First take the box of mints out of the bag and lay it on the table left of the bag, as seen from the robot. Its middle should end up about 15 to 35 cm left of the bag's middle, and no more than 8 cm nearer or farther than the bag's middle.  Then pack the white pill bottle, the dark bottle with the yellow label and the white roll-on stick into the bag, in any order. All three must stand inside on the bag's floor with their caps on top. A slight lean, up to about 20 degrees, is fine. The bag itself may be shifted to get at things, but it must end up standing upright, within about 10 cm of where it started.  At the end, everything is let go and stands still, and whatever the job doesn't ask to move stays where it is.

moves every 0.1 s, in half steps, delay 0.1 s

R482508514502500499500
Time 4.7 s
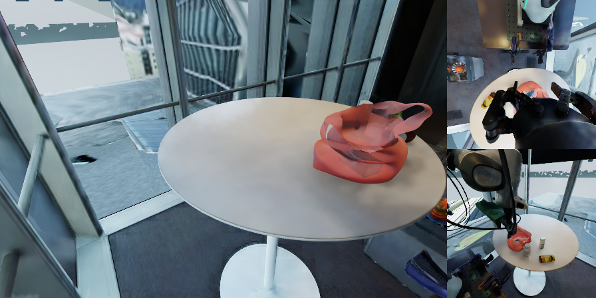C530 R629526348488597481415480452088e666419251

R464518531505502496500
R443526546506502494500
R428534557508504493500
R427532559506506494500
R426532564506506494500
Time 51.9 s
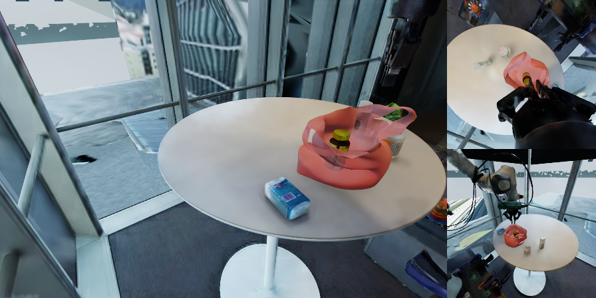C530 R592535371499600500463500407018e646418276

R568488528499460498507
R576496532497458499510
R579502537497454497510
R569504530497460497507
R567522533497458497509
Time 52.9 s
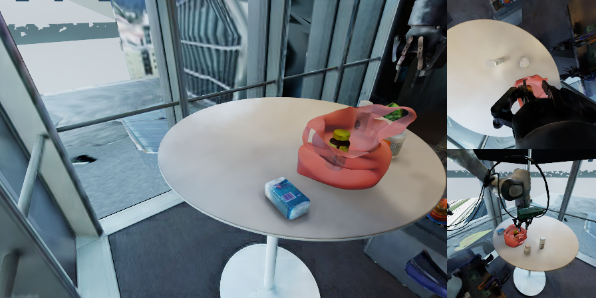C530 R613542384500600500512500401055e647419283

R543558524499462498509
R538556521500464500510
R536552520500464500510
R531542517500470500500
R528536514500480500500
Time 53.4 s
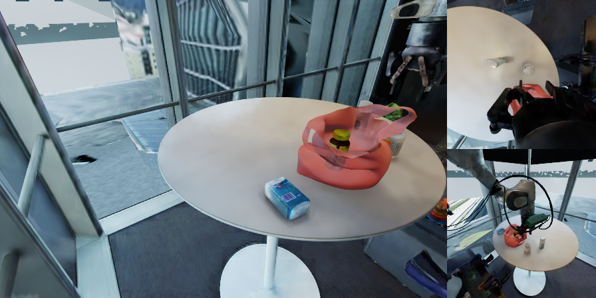C530 R618551387500600499530499405065e646421290

R523530514500486500500
R523524512502490499500
R521520512502492499500
R520518510500494500500
R522518510500494500500
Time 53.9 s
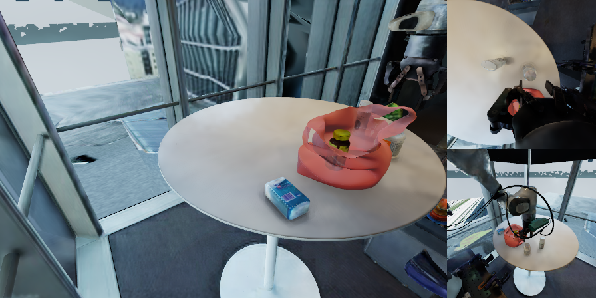C530 R620557388500600499535499406065e645423295

R522518510500494500500
R520516510500494500500
R518510509
R515506508
R514502506
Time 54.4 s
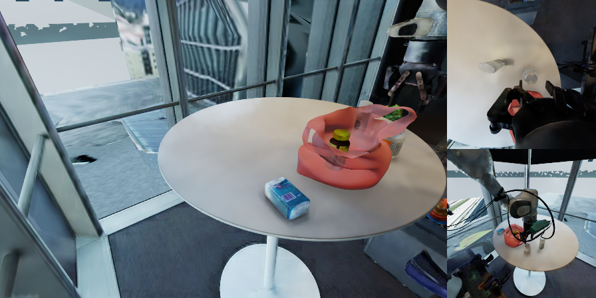C530 R621560389501600499536499407065e645424297

R514500504
R514500504
R514500504
R511500503
R507500502
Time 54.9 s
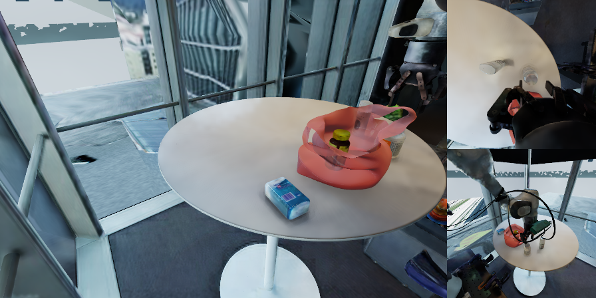C530 R623560390501600499537499407065e645424297

hold
hold
hold
hold
R492520496
R485542492
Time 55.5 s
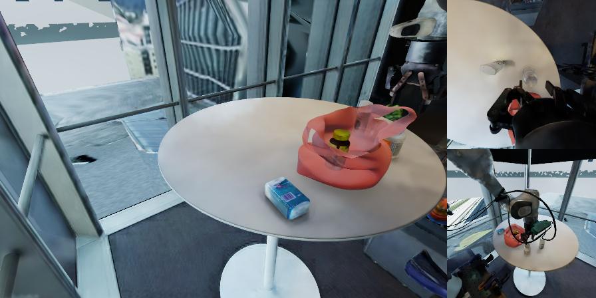C530 R623560390500600499538499407065e645424298

R482562489
R481576485501500502500
R483574487
R488568489
R493542492
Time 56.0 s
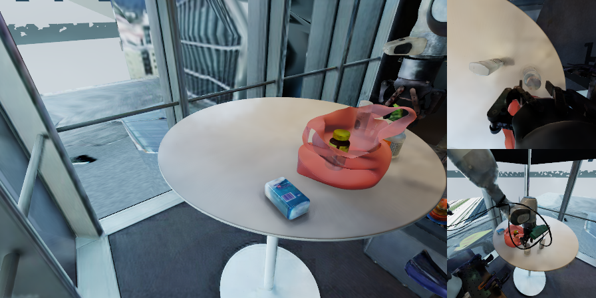C530 R621571389500600500540500408065e644427303

R496522493
R496506495
R497496497
R497494497500506500460
R497496497500506500460
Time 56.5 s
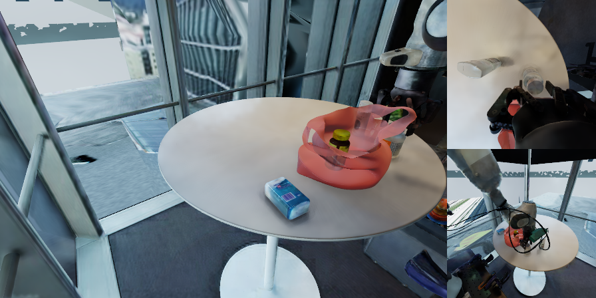C530 R621575388500600500540500408063e643429306

R499496496500504500460
R499496496500502500460
R501496497500502500460
R501496497500500500460
R501496497500500500460
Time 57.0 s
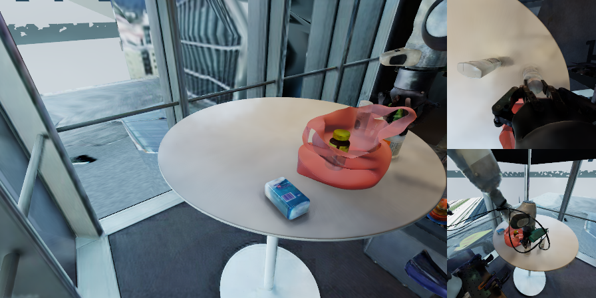C530 R620575388499600500538500407041e643429306

R501496497499500498460
R501496497
R501496497
R501496496
R501496496
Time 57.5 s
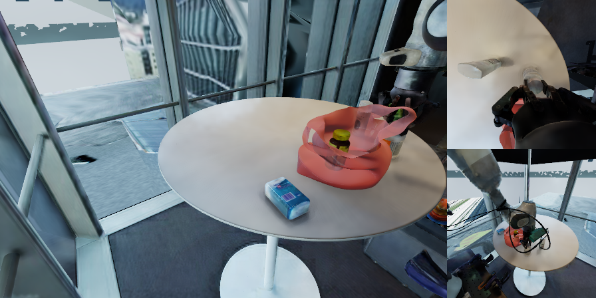C530 R620575389500600500538500407041e643429306

R501468496
R501440496
R501400496500508500490
R499370496500518500490
R501348496500530500490
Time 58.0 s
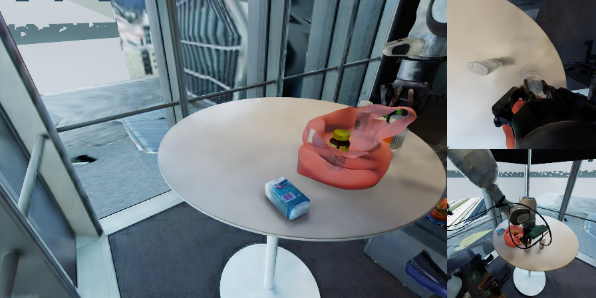C530 R620565388500600500535500406041e645425299

R501340496500540500490
R501338497501546502490
R499340498501550502490
R489344493499552503490
R478348490499552503490
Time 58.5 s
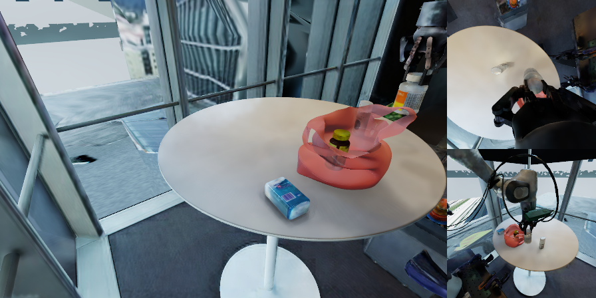C530 R621535387501600501507501400041e649419282

R443374472499552503490
R412398455497550505490
R396444445497546505490
R394478444497540505490
R399500447496536506490
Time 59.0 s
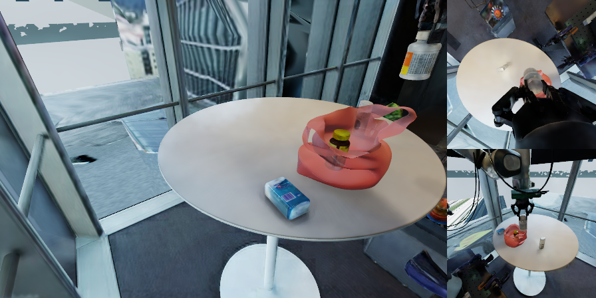C530 R609516380502600502476503403041e650417270

R426512461496526506490
R431526463496526506490
R431536461496528508490
R421544458498530507490
R431538470498522507490
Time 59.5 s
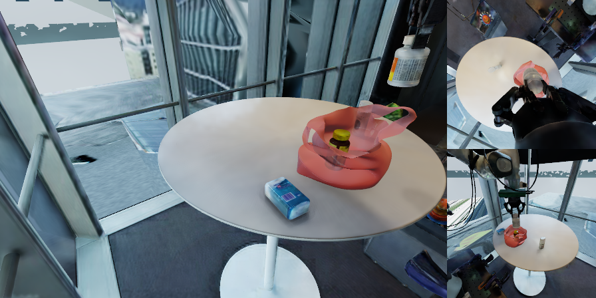C530 R599518372503600501460502408041e649417268

R433548473501522508490
R437556480501524508490
R440562484499524509490
R443560487499522509490
R449550493499516509490
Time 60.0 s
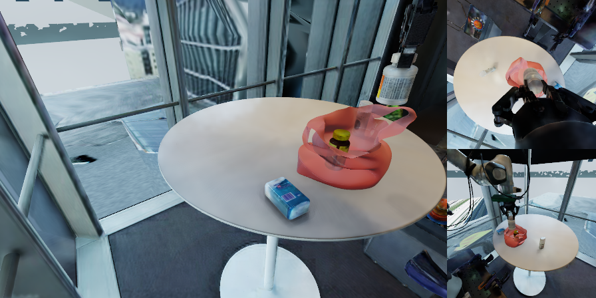C530 R590527365504600501446503416041e647417269

R455542496499514509490
R458536499498512507490
R460532498498510507490
R462530500498508507490
R465530501498508507490
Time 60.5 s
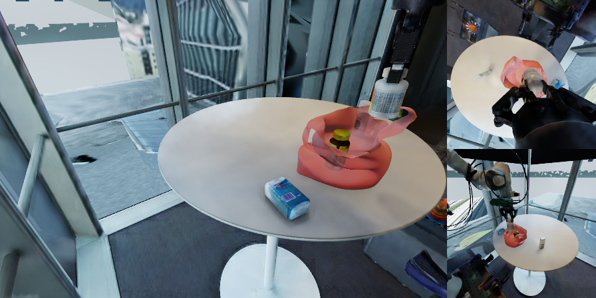C530 R587532364503600501440503420041e646417271

R466528500498508507490
R466528500498508507490
R467526502498506507490
R470520504498504507490
R472516505498502507490
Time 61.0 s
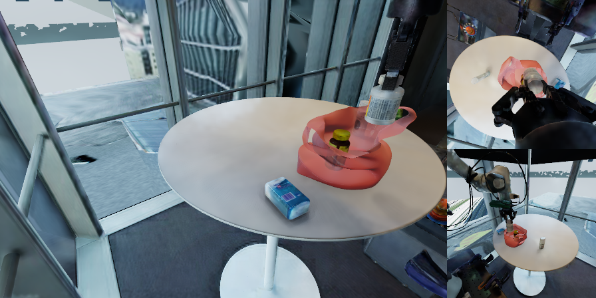C530 R586535363503600501436502423041e645417272

R473514507498500507490
R473512507500500506490
R473512507500500506490
R476510504498500507490
R484508503
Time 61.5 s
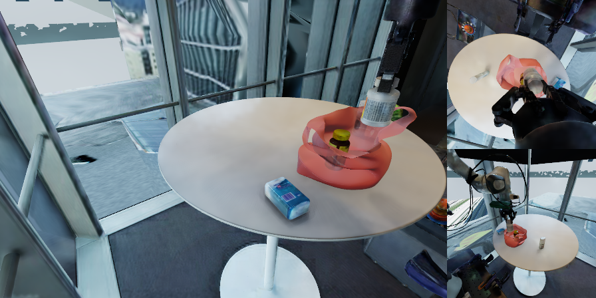C530 R583536363501600501436501423041e644418273

R491502505
R497498505
R499496504
R501496502
hold
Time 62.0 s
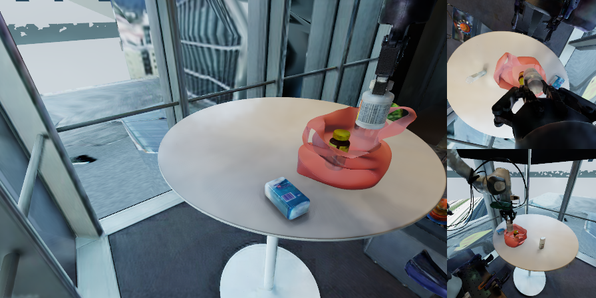C530 R582537363500600500435500424041e644418275

hold
hold
hold
hold
R503520497
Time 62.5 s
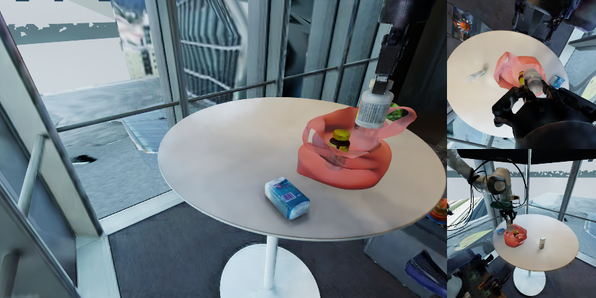C530 R582537363499600500436500423041e643418276

R505542496
R505570496
R506594498
R506576498
R506580500
R506582504
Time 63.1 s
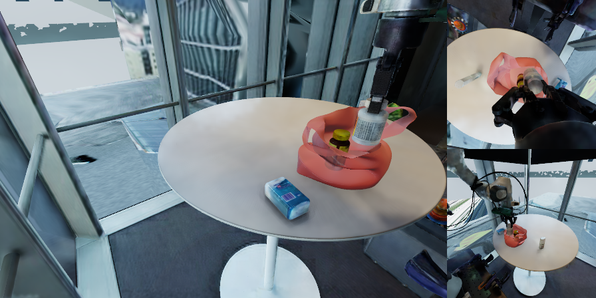C530 R582548362499600498436498423041e642419281

R506564504505500496490
R507574502505500496490
R507580502505502496490
R509588501506502498490
R509592501
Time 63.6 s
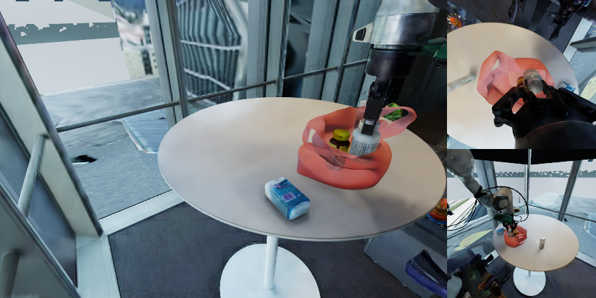C530 R582561363499600499437498422041e638422290

R506580500
R504566501
R503542501
R503520501
R501506504
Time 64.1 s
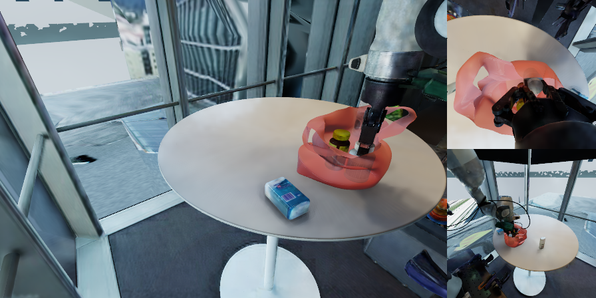C530 R583575362499600499437498422041e635426298

R501498504
R501498504
R501498504
R501498502504502499514
R502498499502502499512
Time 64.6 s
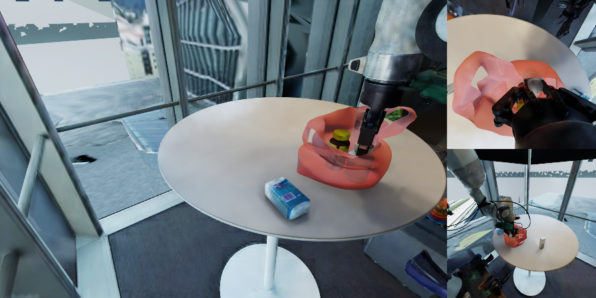C530 R583575363500600500437500422041e635426299

R501498497500502500512
R503498497500500500507
R503498497
R503498497
R501472496
R501446496
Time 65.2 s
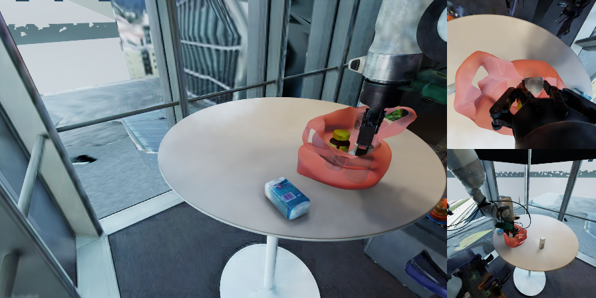C530 R583574363500600501436500423053e636426297

R503402495
R504366492
R523354518497514499500
R538354547497526499500
R547384562496530499500
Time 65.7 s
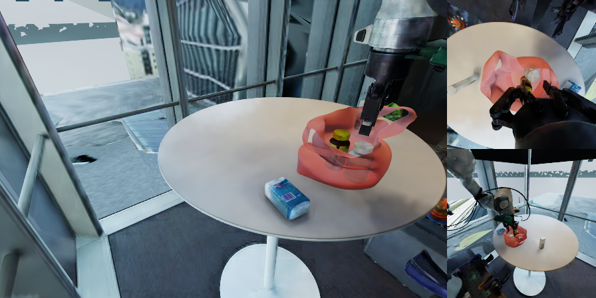C530 R584555367500600503432502427053e640421289

R548416571494532500500
R543442568492530502500
R527468550490524503500
R524478553490524503500
R523484560490524503500
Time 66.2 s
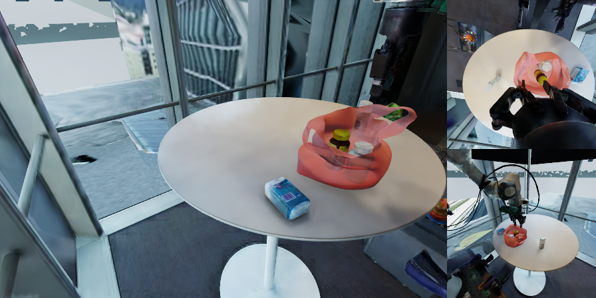C530 R594542380501600504420504440053e643420285

R527484571490526503500
R520492561490522503500
R521500567490522503500
R523508572490524503500
R530514581492526502500
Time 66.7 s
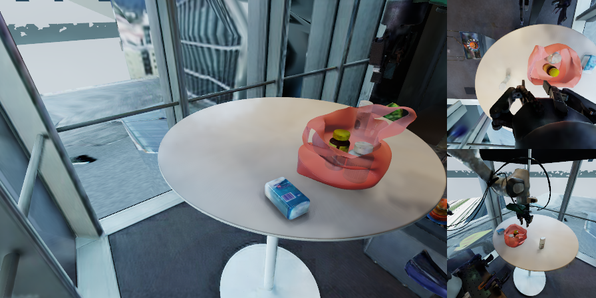C530 R601539390501600504413503451053e644421289

R523514566492522502500
R524526568492522501500
R525534570492522501500
R530540579492524501500
R525536565492520501500e482538569
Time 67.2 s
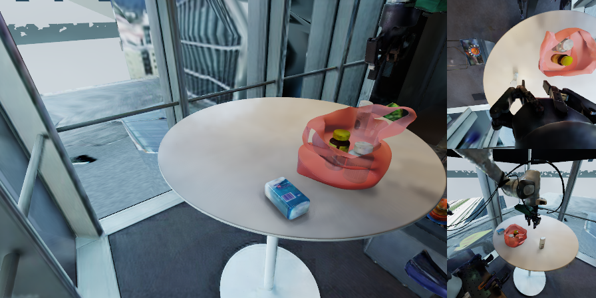C530 R608541404500600503406501467053e644425299

R526546567491520499500e479542572
R520550563491522499500
R510550558492522501500
R504548551492518502500
R498540540492514502500
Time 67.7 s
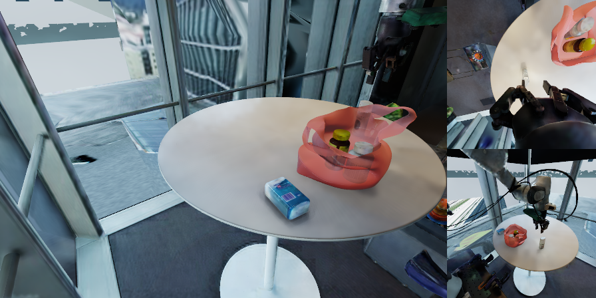C530 R616548415501600502402502480053e643430308

R495534535494510502500
R493530530494506502500
R491528524494504502500
R492526521495502504500
R493526519
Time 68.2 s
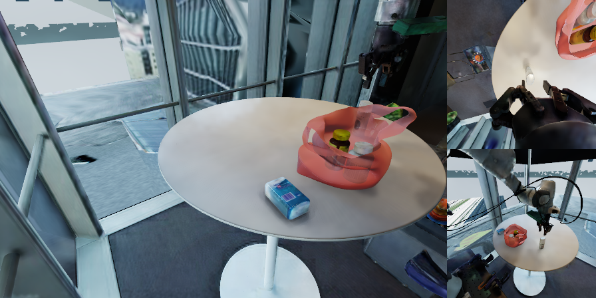C530 R618552420502600502401502484053e643434314

R493524519
R493524519
R493524517
R490520514
R489518512
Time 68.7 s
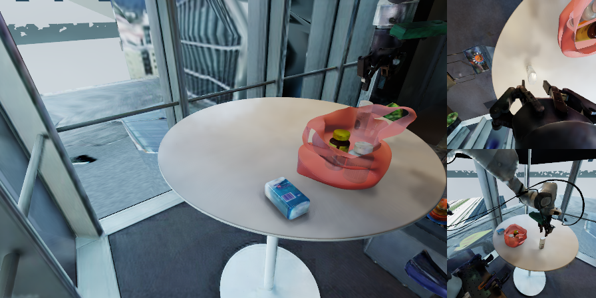C530 R619555422502600502401502485053e642436316

R489514510
R488512508
R489512506
R489512506
R491512505
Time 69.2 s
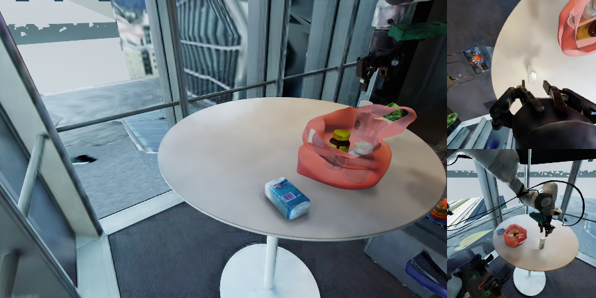C530 R618555422501600501401501485053e642436316

R494510502
R496504499
R497500497
R497496497
R499494496
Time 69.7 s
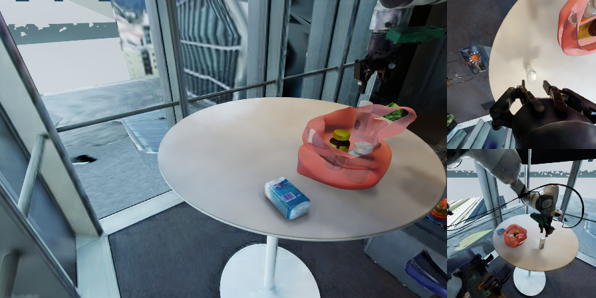C530 R617557423500600500401500484053e642438318

R501496497
R503498497
R503498497
R501498497
hold
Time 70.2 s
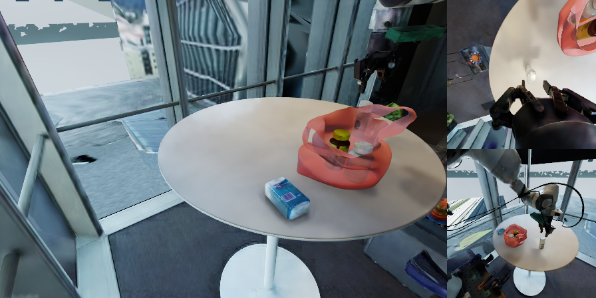C530 R617557423500600500401500484053e641438318

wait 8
R501520496500502500500
R503542495500504500500
R503562495500506500500
R501578502502508499500
R501580510504508499500
R500578513504506499500
R499556515504506501500
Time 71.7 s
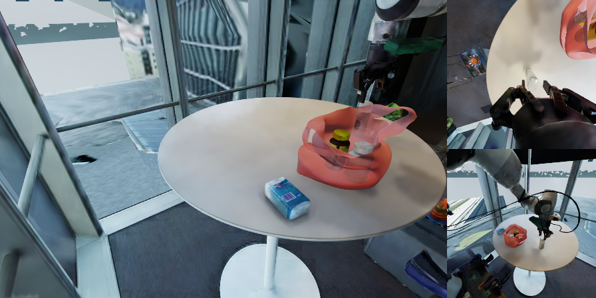C530 R618565421500600498401500485053e641440320

R499536515506504500500
R499520517506504500500
R499512515506504500500
R499510515504504501460
R499510515504504499460
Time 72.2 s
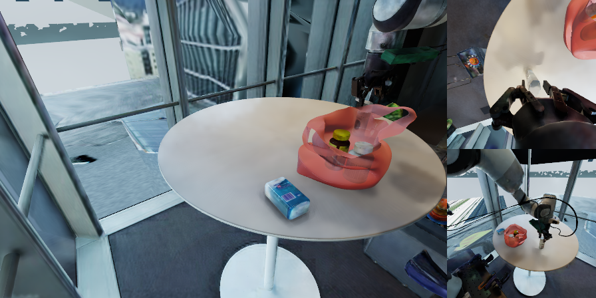C530 R618569421500600498401500486050e640442322

R499512511504504499460
R499512509502502499460
R500510506502500499469
R501508504502500499471
R501508504499500498471
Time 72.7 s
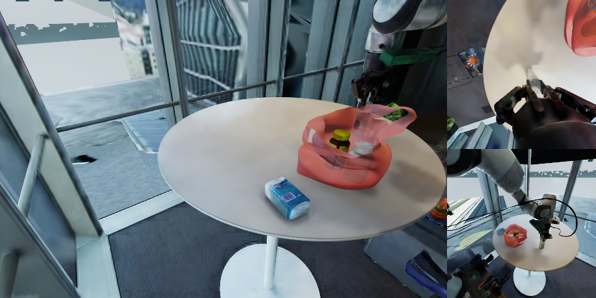C530 R618570422500600500401500487029e640442322

R501508502499500498471
R501508502
R501508502
R501508502
R503508501
R501480502
R501450502
R495408491499492498490
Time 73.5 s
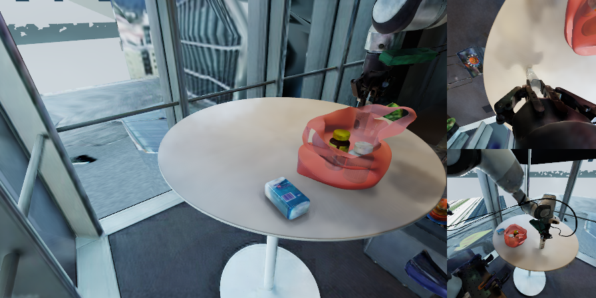C530 R617570423500600500401500488029e640442322

R491368480497486499490
R484336457497474499490
R488362458497476499490
R486360444497470499490
R482366426497466497490
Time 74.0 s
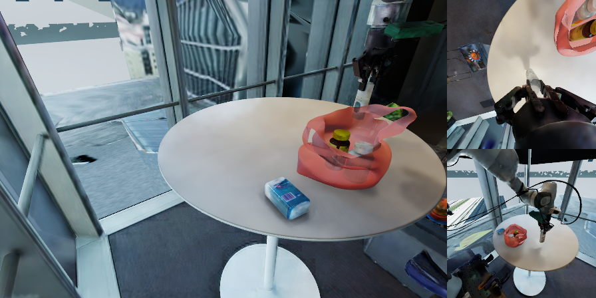C530 R614552422499600502402500480029e641436315

R476360411495460497490
R467354397497456497490
R481388414497466497490
R480390406499466496490
R479414404497468497490
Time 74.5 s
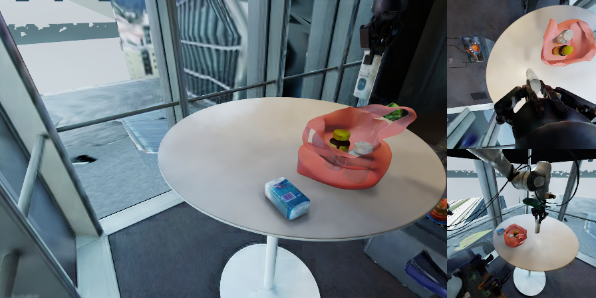C530 R606529411499600501408499460029e642427302

R476426399497468497490
R470434394499468496490
R482450413499474496490
R481466409499474496490
R480478406497474497490
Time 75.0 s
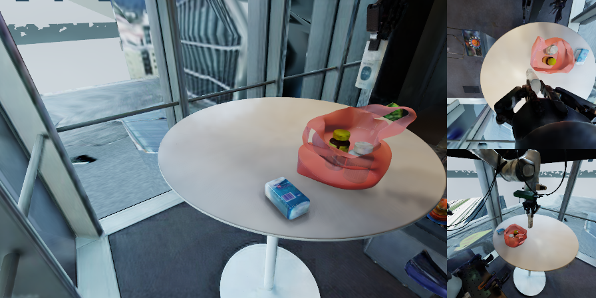C530 R598521399499600501415500447029e643422291

R473488397497472497490
R481488414499476498490
R480502418500476500490
R485514427502476499490
R485522435503476501490
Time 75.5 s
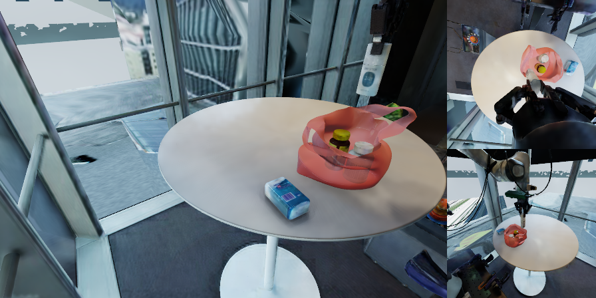C530 R592523387501600499422500437029e643420285

R487524441503478501490
R491514452503482501490
R499510465503486501490
R502504474503486501490
R506504479503488501490
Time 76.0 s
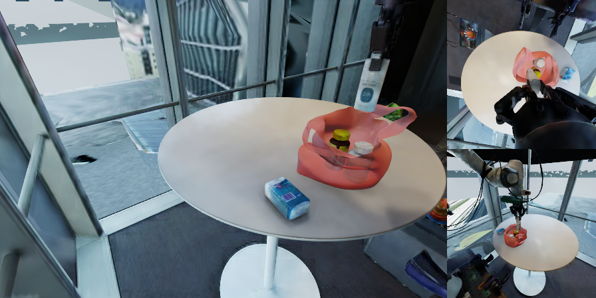C530 R589530380501600499428500430029e643419283

R507502481503488501490
R505502484503488501490
R503502484503488501490
R502504487503488501490
R502502487503490501490
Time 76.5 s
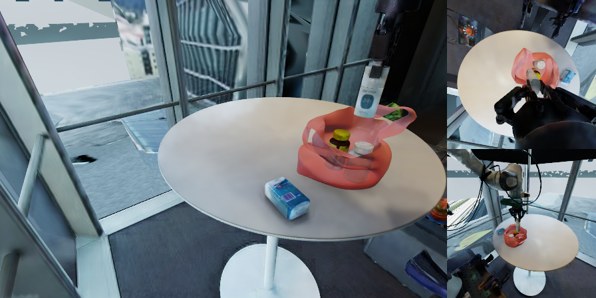C530 R589533379501600499431500428029e643419283

R503496489503492501490
R501492491502492499490
R501488491502492499490
R502488493502492499490
R502488493502494499490
